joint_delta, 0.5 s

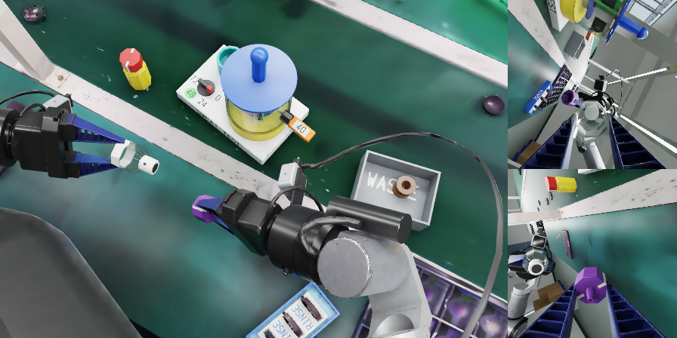R joints -50 -34 54 -95 -98 58 -58, 249 109 145, -24 78 -57, 11 -57 -82, 38. L joints 44 34 15 -106 142 64 88, 200 262 186, 72 -68 -15, 43 27 86, 42. Camera 188 -68 869, 21 24 -95, 75 -66 0

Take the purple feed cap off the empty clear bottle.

R374504613426734607743488 L500500500500500500500488
